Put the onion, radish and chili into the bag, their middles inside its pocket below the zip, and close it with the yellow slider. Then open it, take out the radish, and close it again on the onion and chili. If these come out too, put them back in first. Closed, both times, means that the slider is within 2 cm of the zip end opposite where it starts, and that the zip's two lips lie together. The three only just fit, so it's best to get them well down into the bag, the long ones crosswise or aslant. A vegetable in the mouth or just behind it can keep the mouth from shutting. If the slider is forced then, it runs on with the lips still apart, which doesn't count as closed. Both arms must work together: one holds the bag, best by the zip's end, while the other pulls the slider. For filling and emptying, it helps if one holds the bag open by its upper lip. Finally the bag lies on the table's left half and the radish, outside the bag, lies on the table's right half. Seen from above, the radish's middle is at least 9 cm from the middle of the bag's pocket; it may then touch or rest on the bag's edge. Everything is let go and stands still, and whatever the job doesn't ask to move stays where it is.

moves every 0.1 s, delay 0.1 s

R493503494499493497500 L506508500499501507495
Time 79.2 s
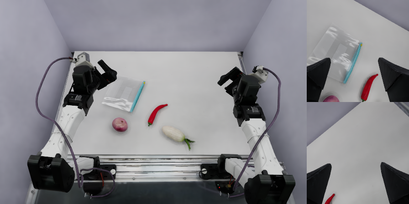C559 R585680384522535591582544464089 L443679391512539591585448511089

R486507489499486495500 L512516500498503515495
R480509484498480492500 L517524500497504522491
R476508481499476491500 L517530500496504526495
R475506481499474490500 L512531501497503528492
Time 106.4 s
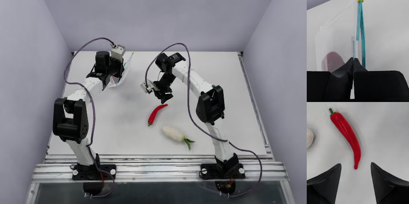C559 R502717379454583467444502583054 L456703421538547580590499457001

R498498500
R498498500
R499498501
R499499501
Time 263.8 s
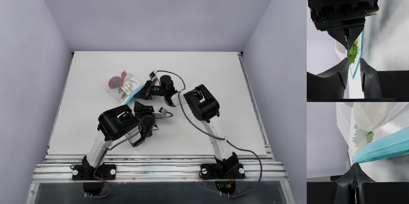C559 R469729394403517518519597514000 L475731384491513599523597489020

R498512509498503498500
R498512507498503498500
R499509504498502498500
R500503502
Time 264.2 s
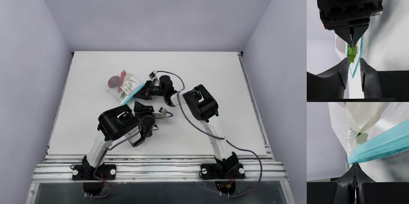C559 R468733396404519521522597512000 L475731384491513599523597489020

hold
R499497500
R499497500
R499497500
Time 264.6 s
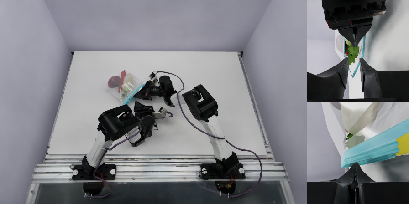C559 R468733397404520521522597511000 L475731384491513599523597489020

R500498499
hold
hold
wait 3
L493490493499500500540
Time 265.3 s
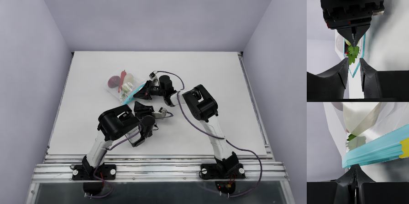C559 R468733397404519521522597512000 L475731384491513599523597489020

L487480487499500500540
L482471483499500499535
L482461486500500495507
L483465493497499491500
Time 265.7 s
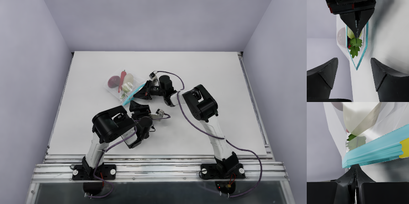C559 R468733397404519521522597512000 L470728380490515598522597487063

L481474498492500490500
L481485505486501487500
L479493509482502486500
L479500511479503485500
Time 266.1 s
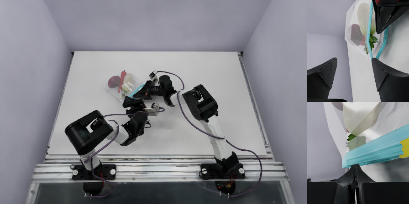C559 R468733397404519521522597512000 L463716380491521597537592483065

L485501512477505483500
R501499499501501500500 L489498514478506481500
L490494513478506479500
R502499500501503500500 L490493512478507479500
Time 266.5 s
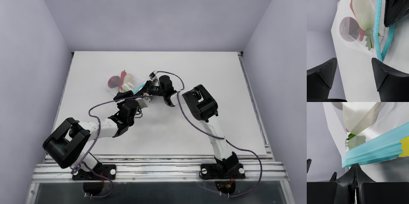C559 R468734396404520520523597511000 L455716385496540592551580467065

R502495502502505501500 L491492511478507478500
R503493503502507501500 L492491510479507478500
R504491504503509501500 L493489509480507477500
R503486506504511502500 L495489510480507477500
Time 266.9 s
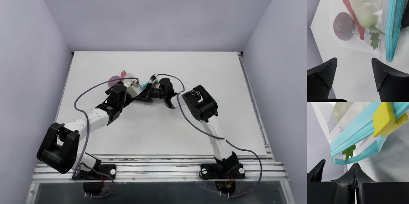C559 R469737394405522522524597509000 L449714389504555583563563455065

R503481508505512502500 L496489513481507476500
R503479509506512502500 L499494520481507477500
R504481509506512502500 L501501524480508477500
R505482509506512502500 L503505530480508477500
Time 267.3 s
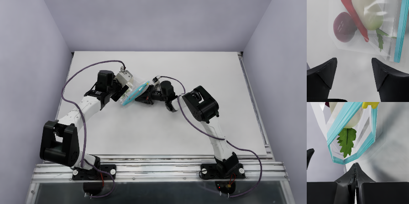C559 R471736393407523531526596507000 L443712397518567572575538446065

R505484509505512502500 L504504534481508477500
R503485509504510502500 L507500523487507482500
R503484509505510502500 L508499522488507482500
R504483509505511502500 L507499522488506481500
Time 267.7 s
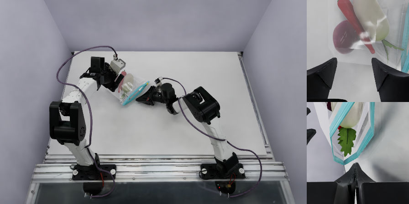C559 R472736393410523537527596506000 L441716407529574561578518441065

R505483508505512502500 L506499526490505483500
R505483508505512502500 L502504521492504486500
R505482509505512502500 L506507504494504490500
R506483509505512502500 L510504499497505492500
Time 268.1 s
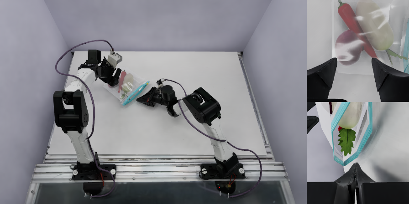C559 R473736392413523544528596505000 L441720415540575553579501439065

R506484510505513502500 L509504498499504494500
R506484510505513502500 L507507498499503495500
R499485514506514501500 L506507499499503496500
R493486517507515500500 L505507498499503497500
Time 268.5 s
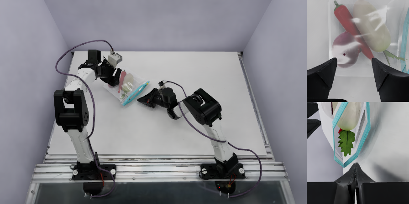C559 R474736393418523552529595504000 L442720415542574552578500438065

R485486520508513501500 L504507498499503497500
R480486522508511501500 L504507497498503497500
R478486525508508502500 L504507497498503497500
R479495524506507501500 L504507497498503497500
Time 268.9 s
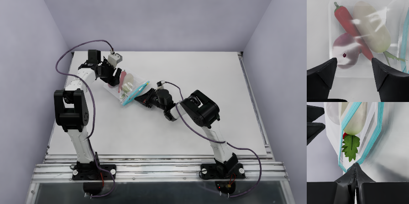C559 R468731395421518559528596508000 L442720416542574553578500438065

R482508519503505499500 L504507496498502497500
R484514515502504497500 L503507496498502498500
R485513512502503497500 L502507495
R485509512503503497500 L502506495
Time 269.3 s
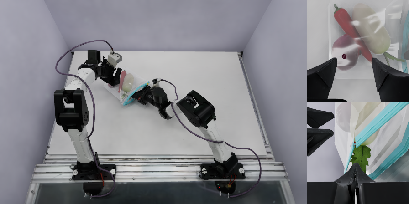C559 R463731398422516560527596510000 L443720416545572553577499437065

R486508512503502497500 L502506495
R487509511503502497500 L502506495
R487510511503502497500 L501506495
R488510511502502497500 L501506495
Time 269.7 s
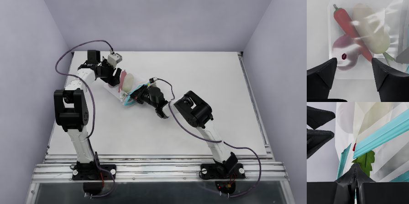C559 R459731399421514560527596512000 L443720416545572553577499436065

R488510511502503497500 L501506495
R489509511501503497500 L501506495
R492509511501503497500 L501505495
R492509511501503498500 L500506495497499500500
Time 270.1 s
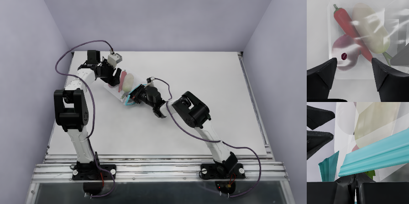C559 R455731400421514560527595514000 L443720416545572553577499436065

R492509511502503498500 L500506495497499500500
R492509510502503498500 L500506495497499500500
R491508509501502498500 L500506494496499500500
R491507507 L499506494496499500500
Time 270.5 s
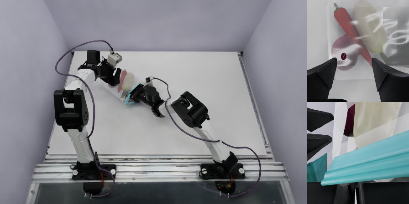C559 R454732401422513561527595514000 L443720417545571553577499436065

R491506506 L499506493496499500500
R493506504 L500505493496499500500
R493506503 L500505494496499500500
R494506503 L500504495496499500500
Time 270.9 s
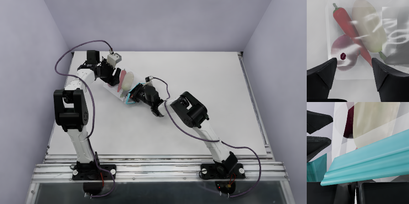C559 R453732402423514562528595514000 L442720417545571554577499436065

R494505503 L500504495497499500500
R494505502 L500504495497499500500
R496504500 L500504495497500500500
R499503499 L500504495497500500500
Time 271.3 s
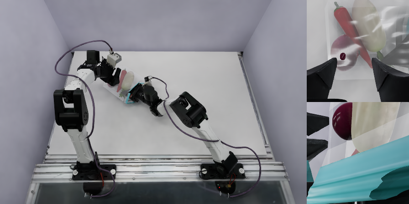C559 R452733404423514562528595514000 L442720417545571554577499436065

R499503498 L500504495497500500500
R499503498 L500504495497500500500
R499502499 L500504495497500501500
R500503499 L500504495497499501500
R500502498 L500504495497500500500
R500502498 L500504495497500500500
R500502499 L500504495497500500500
R500502499 L500504495497499501500
R500502499 L500504495497499501500
R507501499 L500504495497500500500
R513500498498500499500 L500504495497500500500
R522499496497500500500 L500504495497500500500
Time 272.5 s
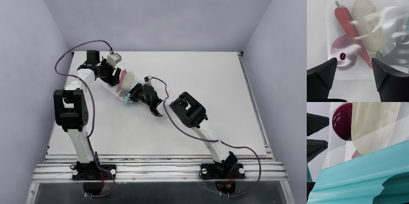C559 R452733404423514563529595514000 L442720417545571554577499436065

R530498494496500500500 L500504495497500501500
R540495492494501501500 L500504495497499501500
R545490492493501503500 L500504495497499501500
R550485492491503506500 L500504495497499501500
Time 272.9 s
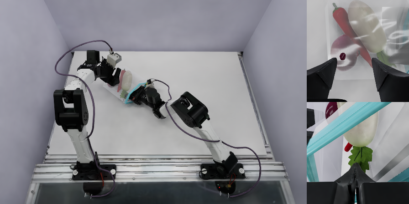C559 R459737398423519561531595509000 L442720417545571554577499436065

R553479494491504509500 L500504495497499501500
R542477499494505509500 L500504495497499501500
R543476510494506510540 L500504495497499501500
R544474519494506512540 L500504495497499501500
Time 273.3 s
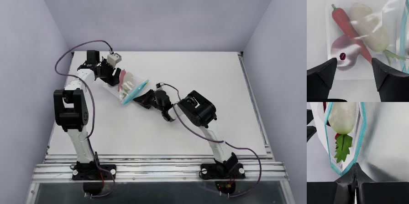C559 R470738395423524560529596498006 L442720417545571554577499436065

R538474519496506511540 L500504495497499501500
R541481528496506509510 L500504495497499501500
R535483531496505509506 L500504495497499501500
R531486529497504508500 L500504495497499501500
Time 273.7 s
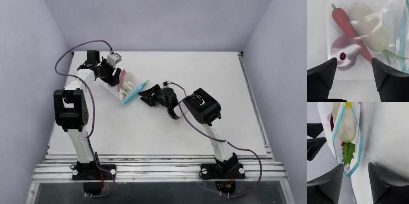C559 R479735400424522561521597491046 L442720417545571554577499436065

R522488531497504507500 L500504495497499501500
R512490531498503506500 L500504495497499501500
R506494526498502504500 L500504495497499501500
R505498522498502503500 L500504495497499501500
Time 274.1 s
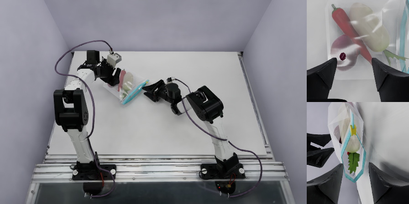C559 R482733407424520562517598490047 L442720417545571554577499436065

R505499517498502502500 L500504495497499501500
R505498517499503502500 L500504495497499501500
R505497517499503502500 L500504495497499501500
R505495518500504502500 L500504495497499501500
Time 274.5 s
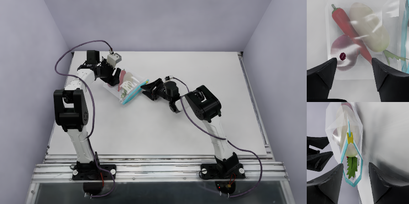C559 R480735410423520560517598488047 L442720417545571554577499436065

R506494517500504502500 L500504495497499501500
R506494516500504502500 L500504495497499501500
R506494517500504502500 L500504495497500501500
R507495515500504502493 L500504495497500501500
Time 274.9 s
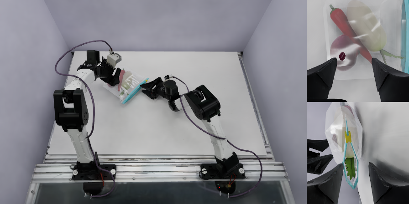C559 R479735412423520561517598488047 L442720417545571554577499436065

R507495513500504502493 L500504495497500501500
R507495510500504502494 L500504495497500501500
R508497509500504501500 L500504495497500501500
R508497509500504501500 L500504495497500501500
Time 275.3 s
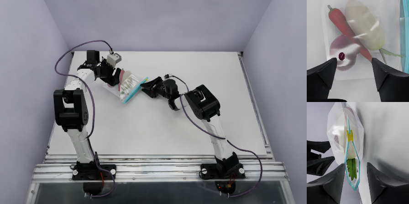C559 R479734413423520561516598488040 L442720417545571554577499436065

R508497509500504501500 L500504495497500501500
R507497509500503501491 L501504495497500501500
R506497508500503501491 L501504495497500501500
R505497506500502501493 L500504495497500501500
R504498505 L500504495497500501500
R504499505 L500504495497500501500
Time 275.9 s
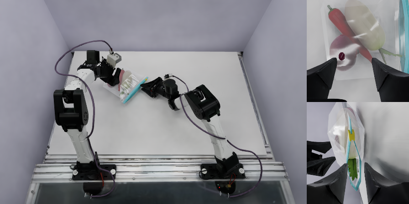C559 R479734413423519561515598488031 L442720417545571554577499436065

R504499505 L501504495497500501500
R503499503500501500491 L500504495497500501500
R501499500500500500491 L501504495497500501500
R499499498500499500493 L500504495497500501500
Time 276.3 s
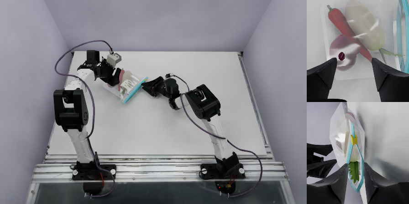C559 R481734415425519563515598488025 L442720417545571554577499436065

R498500497 L500504495497500501500
R498500497 L500504495497500501500
R498500497 L500504495497500501500
R498500497500499500491 L500504495497500501500
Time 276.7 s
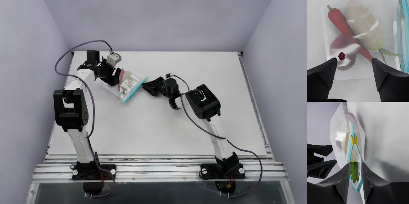C559 R481734415425519563515598488022 L442720417545571554577499436065

R498500498500499500491 L500504495497500501500
R499500498500500500493 L501504495497500501500
L500504495497500501500
L500504495497500501500
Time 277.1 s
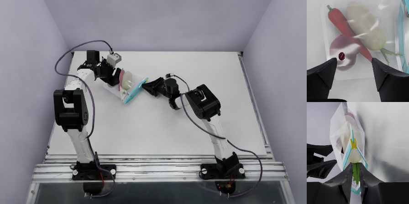C559 R481734415425519563515598488013 L442720417545571554577499436065

L500504495497500501500
R500500499500500500494 L500504495497500501500
R500500499500500500494 L500504495497500501500
L500504495497500501500
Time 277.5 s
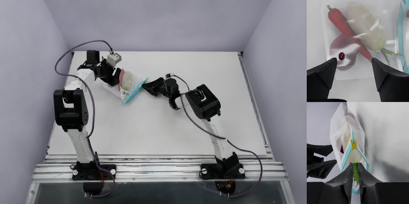C559 R481734415425519563515598488005 L442720417545571554577499436065

L500504495497500501500
L500504495497500501500
L500504495497500501500
R501500499500500500496 L500504495497500501500
R501500499500500500496 L500504495497500501500
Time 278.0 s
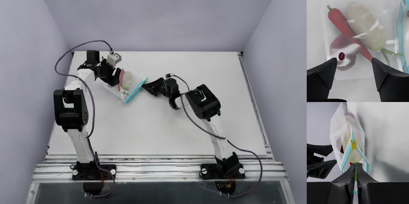C559 R481734415425519563515598488001 L442720417545571554577499436065

L500504495497500501500
L500504495497500501500
L500504495497500501500
R500498501 L500504495497500501500
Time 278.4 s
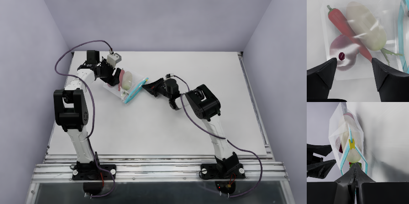C559 R481734415425520563515598487000 L442720417545571554577499436065

R500498501 L500504495497500501500
R500498501 L500504495497500501500
R500498501 L500504495497500501500
R499498500 L500504495497500501500
R499498500 L500504495497500501500
R499498500 L500504495497500501500
R500498501 L500504495497500501500
R500498501 L500504495497500501500
R500498501 L500504495497500501500
R500498500 L500504495497500501500
R500498500 L500504495497500501500
R499498500 L500504495497500501500
R500498500 L500504495497500501500
L500504495497500501500
L500504495497500501500
R502498488501497498500 L500504495497500501500
R505498476501494495500 L501504495497500501500
R499499466500496492500 L500504495497500501500
R490494462502499490500 L500504495497500501500
R479493464502502490500 L500504495497500501500
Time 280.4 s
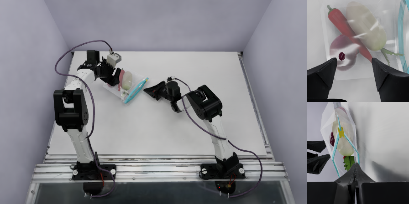C559 R483736408425525561520597485000 L442720417545571554577499436065

R476499466501505489500 L500504495497500501500
R483506476500506490500 L500504495497500501500
R491512485498508489500 L500504495497500501500
R495512492498508490500 L500504495497500501500
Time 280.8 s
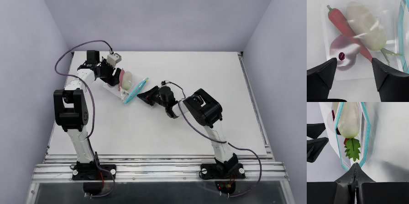C559 R473734397426528562525596487000 L442720417545571554577499436065

R496510494498507491500 L500504495497500501500
R496506495499506492500 L500504495497500501500
R494505494499504493500 L500504495497500501500
R494504496499503494500 L500504495497500501500
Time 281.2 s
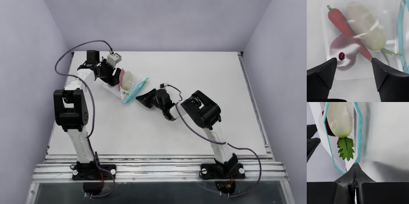C559 R472736396431532565530594484000 L442720417545571554577499436065

R494503498499503495500 L500504495497500501500
R493501499499503495500 L500504495497500501500
R491499499499502496500 L500504495497500501500
R491497500500502497500 L500504495497500501500
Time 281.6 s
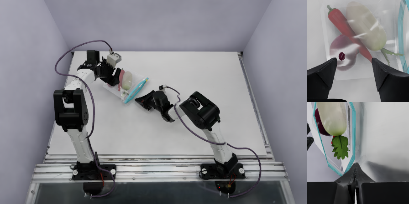C559 R471739394434537566533593482000 L442720417545571554577499436065

R493495502 L500504495497500501500
R496496503 L500504495497500501500
R497496503 L500504495497500501500
R497495503 L500504495497500501500
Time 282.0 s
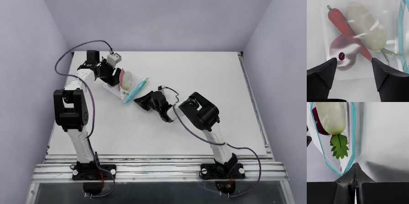C559 R470739393435537567534592482000 L442720417545571554577499436065

R496495503 L500504495497500501500
R497496502 L500504495497500501500
R497496501 L500504495497500501500
R499498499 L500504495497500501500
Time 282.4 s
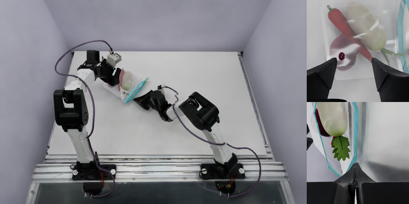C559 R469738394436537567534592481000 L442720417545571554577499436065

R500498500 L500504495497500501500
R500497500 L500504495497500501500
R500497501 L500504495497500501500
R500497500 L500504495497500501500
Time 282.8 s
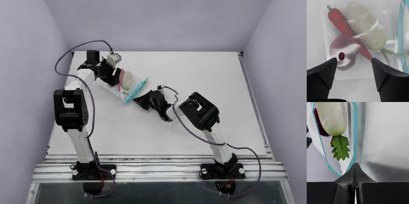C559 R469738394436538567535592481000 L442720417545571554577499436065

L500504495497500501500
L500504495497500501500
L500504495497500501500
L500504495497500501500
